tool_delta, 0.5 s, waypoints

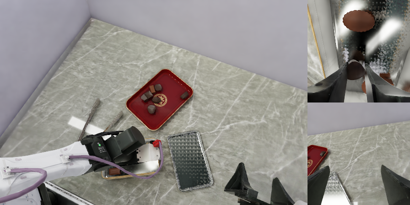R 251 541 42, 37 0 93, 92 18 -36, 89. L -97 750 132, 33 93 17, 12 14 -98, 30. Camera 773, -1 92 40, 100 1 0

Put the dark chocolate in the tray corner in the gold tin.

R500500500500500500500 L541479447510521496515
